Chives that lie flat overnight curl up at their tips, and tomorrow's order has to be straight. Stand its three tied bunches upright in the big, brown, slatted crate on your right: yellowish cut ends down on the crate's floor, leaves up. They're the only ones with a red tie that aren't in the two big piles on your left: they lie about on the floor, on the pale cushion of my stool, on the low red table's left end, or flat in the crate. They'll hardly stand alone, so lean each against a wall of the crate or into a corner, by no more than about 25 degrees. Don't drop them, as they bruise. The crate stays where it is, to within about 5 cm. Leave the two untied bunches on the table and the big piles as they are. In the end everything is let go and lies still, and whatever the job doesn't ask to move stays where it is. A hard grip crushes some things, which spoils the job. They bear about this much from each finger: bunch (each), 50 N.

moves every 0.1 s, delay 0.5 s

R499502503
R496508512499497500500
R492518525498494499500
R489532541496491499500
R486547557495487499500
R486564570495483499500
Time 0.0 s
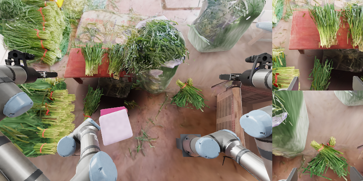C570 R626642323500586551600501498088 L379642326500587550600500500088

R488581581494480499500
R492599586495477499500
R496581567496482500500
R501594565497480500500
R507608562498478501500
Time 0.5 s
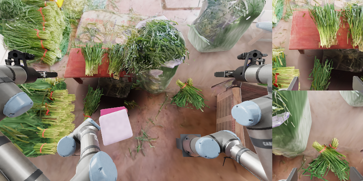C570 R623650334496588548600501507088 L379642326500587550600500500088

R507589547498482501500
R512605545499480502500
R518619539500478503500
R516597529501482503500
R520611523502480503500
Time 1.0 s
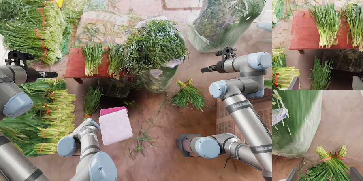C570 R621679358486590541595501530088 L379642326500587550600500500088

R523620514503479504500
R526632504505477504500
R521605499504482504500
R521606490506482504500
R520602482507483504500
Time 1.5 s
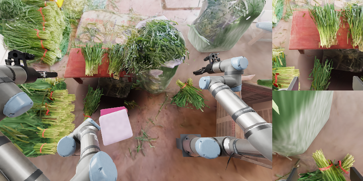C570 R625711370475589537587503549088 L379642326500587550600500500088

R519602474508483504500
R517597469508483504500
R514585467508485504500
R510569469507488504500
R507550475505491503500
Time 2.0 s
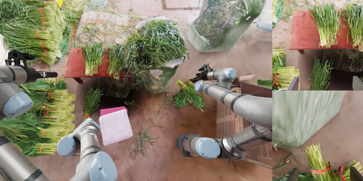C570 R631742370465587536576504565088 L379642326500587550600500500088

R504532483504495502500
R502518490502497501500
R501510494
R501505497
R501503498
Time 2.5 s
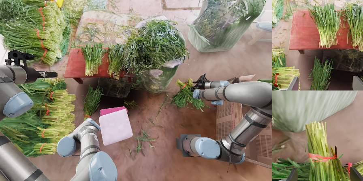C570 R636767362456582536565501576088 L379642326500587550600500500088

R501502499
hold
hold
hold
hold
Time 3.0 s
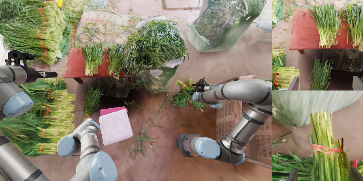C570 R636772360454581537563500578088 L379642326500587550600500500088

hold
R498504502502500503500
R496510505504499505500
R495515507507499508500
R495514506506499507500
R495516506507499508500
R495517506507499508500
R494519507507499508500
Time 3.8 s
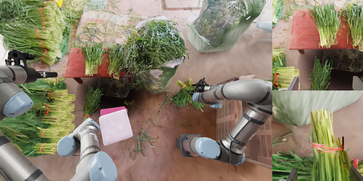C570 R636773359453580537563500578088 L379642326500587550600500500088

R495516506506499507500
R496517506505499507500
R496518505505500507500
R497520505505500507500
R497516504505500506500
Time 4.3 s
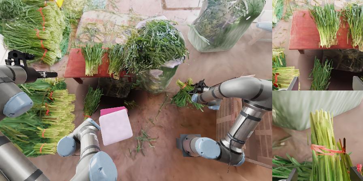C570 R634778361447573542562500579088 L379642326500587550600500500088

R500517502504500505500
R502518500504499504500
R504520498503499504500
R504516498503499503500
R507514495502500502500
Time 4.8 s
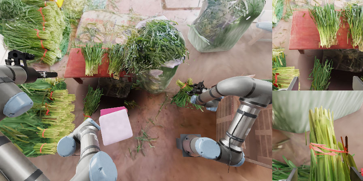C570 R633783363441567546561500579088 L379642326500587550600500500088

R510512493
R513511491
R512508491
R509506493500500501460
R506504495500500501460
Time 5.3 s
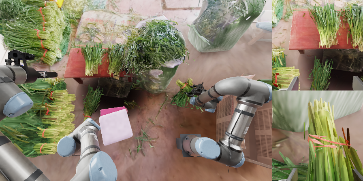C570 R634788363438563547561500579088 L379642326500587550600500500088

R503503497500500500460
R501502498
R501502499500500500460
R500502499500500500460
R500501499500500500460
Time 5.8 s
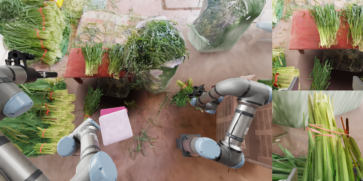C570 R637791360438562548561500579087 L379642326500587550600500500088

R500501499499500500460
hold
hold
hold
hold
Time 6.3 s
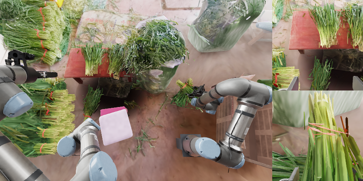C570 R637791360438561548561500579083 L379642326500587550600500500088

R500495500
R500489500
R500486500
R500481500
R500477501
R500478501
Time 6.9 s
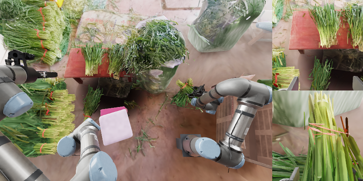C570 R637791360438562548561500579083 L379642326500587550600500500088

R500477501
R500476501
R500478501
R500483501
R500488501
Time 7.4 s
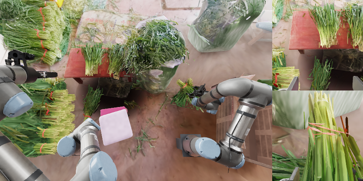C570 R637786360438562548561501579082 L379642326500587550600500500087

R500493501
R500495501
R500497501
hold
hold
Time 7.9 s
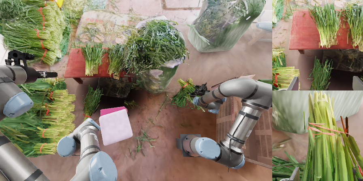C570 R637781360438562548561501579082 L379642326500587550600500500087

hold
hold
hold
R501500501
R505495504498502499490
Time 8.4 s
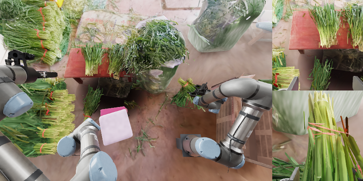C570 R638780360438562548561500579082 L379642326500587550600500500087

R512487508495506498490
R519475512491510496490
R527463516487514495490
R534451516484518493490
R541438514481523492490
R546426509480527490490
R550415500479531489490
R553405490479535488490
R555397477480538487490
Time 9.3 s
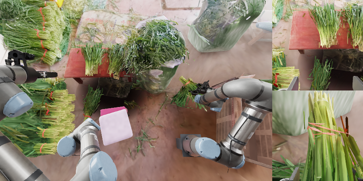C570 R643773364444568548568504573082 L379642326500587550600500500087

R555391463481541486490
R555387449484543485490
R541413455488533488490
R540413445490534487490
R539412435492534487490
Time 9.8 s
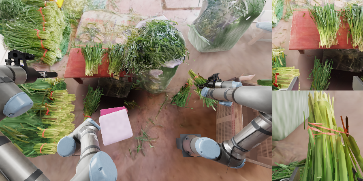C570 R657749365467583545588509548082 L379642326500587550600500500087

R541407422493537485490
R532426436496530488490
R531427428497530488490
R530429423499530487490
R530428416500531487490
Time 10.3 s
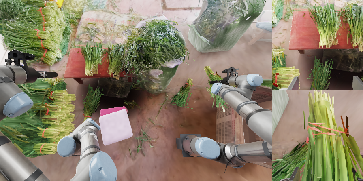C570 R671720352496592539600500510082 L379642326500587550600500500087

R529430412501531486490
R526437415502529487490
R522447423502525488490
R518458436502521490490
R513470452502515493490
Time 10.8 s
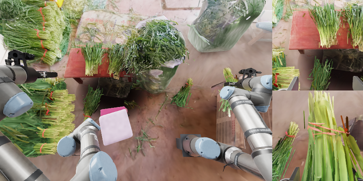C570 R683693327524592532595485473082 L379642326500587550600500500087

R508481469501510495490
R505490482501506497490
R502495491500503498490
R501498495
R501500497
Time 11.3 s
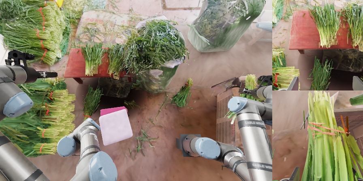C570 R689679307540588526584476452082 L379642326500587550600500500087

hold
hold
hold
R503502499499500500490
R513505497495500499490
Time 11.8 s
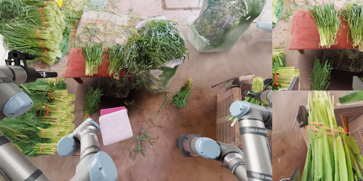C570 R690676303544586525581474447082 L379642326500587550600500500087

R527511493489500499490
R545519488481500498490
R564528480474499498490
R581539469467499500490
R595550456460498503490
R606563441456497507490
R584552450465497507490
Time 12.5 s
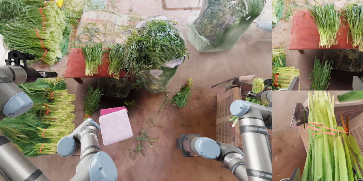C570 R696679301545588517580468450082 L379642326500587550600500500087

R587561436463497512490
R588572421462496517490
R570559434470497515490
R573572416468496520490
R571583401468496525490
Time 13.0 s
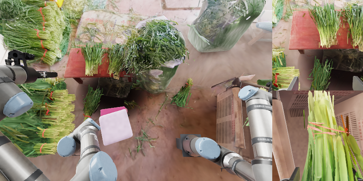C570 R720692290544589486582454465082 L379642326500587550600500500087

R555568418474497521490
R552579402474497526490
R535559427482498519490
R533569412481498524490
R529577401481498527490
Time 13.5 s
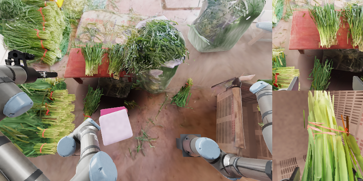C570 R743711269531585457590459484082 L379642326500587550600500500087

R522563419485498523490
R517568413486498525490
R511565416488499525490
R506561422490499523490
R503550436492499519490
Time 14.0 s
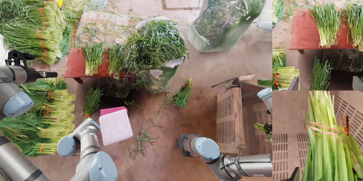C570 R758735239511576436598482495082 L379642326500587550600500500087

R501534457495500513490
R500521474497500508490
R500511487499500504490
R500506493
R500503497
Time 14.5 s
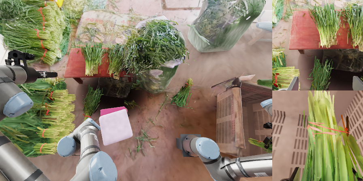C570 R761752217495568427600503497082 L379642326500587550600500500087

R500502498
hold
hold
hold
hold
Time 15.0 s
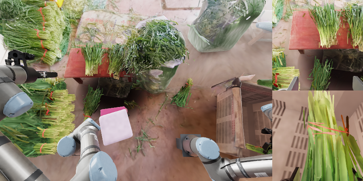C570 R761756211491566426599510497082 L379642326500587550600500500087

hold
R501505499
R502510497
R503515495
R504518494501500500490
R505519493
R505519493502500500490
R505520493
R505520493
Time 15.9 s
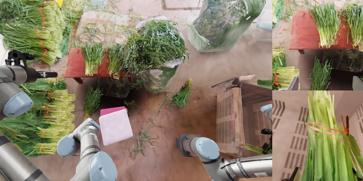C570 R762759210491566426599510497082 L379642326500587550600500500087

R504516495502500500514
R503511496501500500507
R502506498501500500507
R501503499500500500507
R501501500500500500505
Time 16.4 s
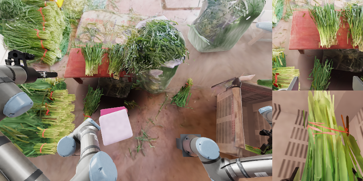C570 R763765208491568427599510497082 L379642326500587550600500500087

hold
hold
hold
hold
hold
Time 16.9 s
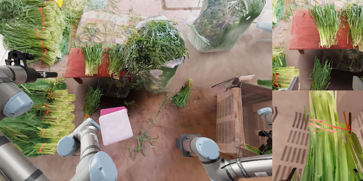C570 R763767207491568427599510497088 L379642326500587550600500500087

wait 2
R499504503
R498508507
R498509507
R498509511
R498509514
R498508514
R499505515
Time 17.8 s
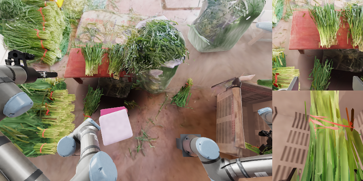C570 R764767207491568427599510497088 L379642326500587550600500500087

R498503515
R499502514
R499501513
R499500512
R499500511
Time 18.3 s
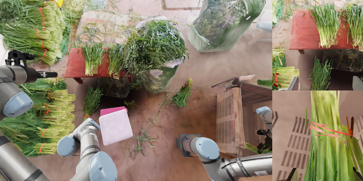C570 R763769211491568427599510497088 L379642326500587550600500500087

R499499511
R499499510
R499499509
R499499508
R499499507
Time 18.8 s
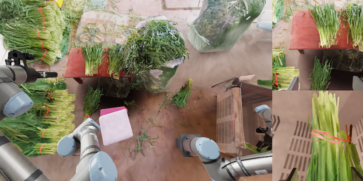C570 R763769214491568427599510497088 L379642326500587550600500500087

R499498506
R499498506
R500498506
R500497506
R500497506
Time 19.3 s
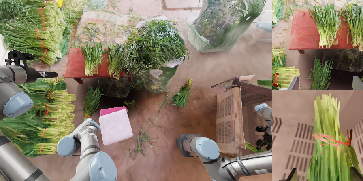C570 R763769216491568427599510497088 L379642326500587550600500500087

R500497506
R500497505
R500497505
R500497505
R500497505
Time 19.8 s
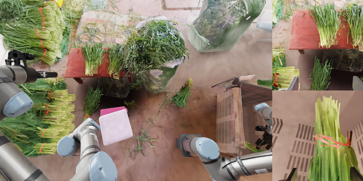C570 R763769218491568427599511497088 L379642326500587550600500500087

R500497506
R500497505
R500498504
R500498503
R500499503
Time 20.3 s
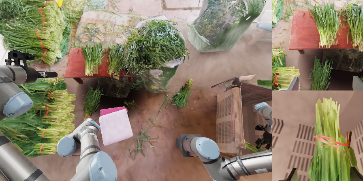C570 R763768219491568427599511497088 L379642326500587550600500500087

R500499502
hold
hold
hold
hold
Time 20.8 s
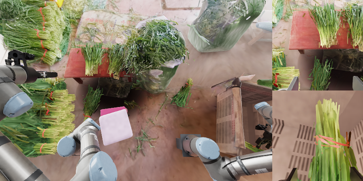C570 R763768220491568427599511497088 L379642326500587550600500500087

hold
R500497504501501499500
R500486515503502496500
R498470533506503491500
R494450554511505486500
R487430574515507481500
R478412593521509478500
R480428576517508482500
R470418585521509481500
